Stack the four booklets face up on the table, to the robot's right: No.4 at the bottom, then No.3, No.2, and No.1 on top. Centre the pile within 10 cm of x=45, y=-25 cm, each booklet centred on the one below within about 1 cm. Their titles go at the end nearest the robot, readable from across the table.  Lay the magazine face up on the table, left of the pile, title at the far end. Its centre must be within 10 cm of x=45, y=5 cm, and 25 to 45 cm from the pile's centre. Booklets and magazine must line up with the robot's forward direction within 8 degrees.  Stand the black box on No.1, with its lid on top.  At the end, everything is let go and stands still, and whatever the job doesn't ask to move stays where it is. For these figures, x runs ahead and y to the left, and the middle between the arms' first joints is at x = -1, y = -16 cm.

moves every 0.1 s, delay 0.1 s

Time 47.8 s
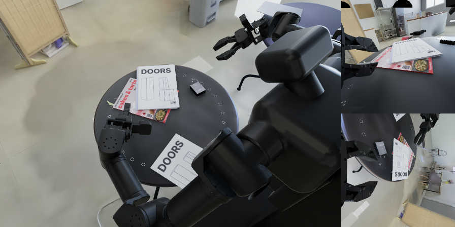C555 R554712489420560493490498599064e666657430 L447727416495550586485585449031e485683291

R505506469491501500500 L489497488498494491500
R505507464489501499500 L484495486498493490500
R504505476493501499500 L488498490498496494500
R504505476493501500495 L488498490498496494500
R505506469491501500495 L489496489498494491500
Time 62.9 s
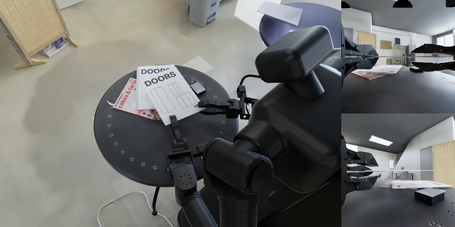C555 R532722415400499507499600501030e665684375 L499722402481499598500600501002e535690263

R525501499
R519492507505499498500
R519480515509497497500
R516483514507497497500
R508483517509496497500
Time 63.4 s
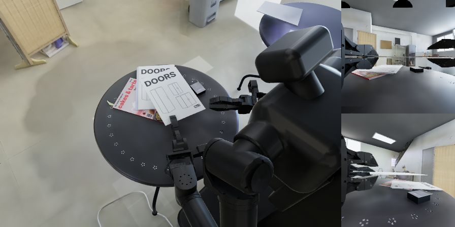C555 R543717418400502504502600509030e674676378 L499722402481500598500600500002e535690263

R504480522513495496500 Le495499497
R503479524513496497500 Le494498497
R502486525514495497500
R503492530517494495500
R503494533517494495500 L490493510499503500499
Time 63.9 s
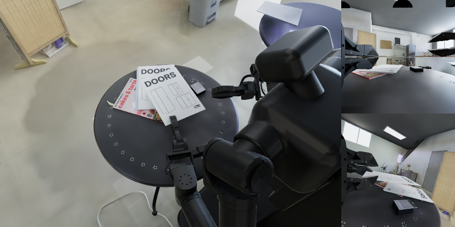C555 R545711430401510496508594533030e678672389 L499722402481500598500600500002e532690264

R502496529515495496500 L481487519497507500499
R502498524512495497500 L476484521498507502499
R502498522511495497500 L475494522498507502499
R502498524512496497500e496496518 L475504524496508501499
R502497524513496497500e496496517 L471506526496508501499
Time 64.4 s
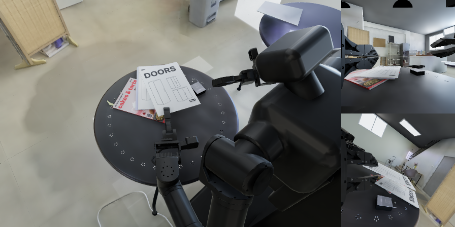C555 R546710441402519490510584554030e677668402 L490719413494505600500600495002e518692271

R501498516508498498500 L481503516498505501499
R501498516508497498500 L481505516497505501499
R502499519510496497500 L480509521496508500499
R502497524512496496500 L470506526496508501499
R501498515508497498500 L479504516497504501499
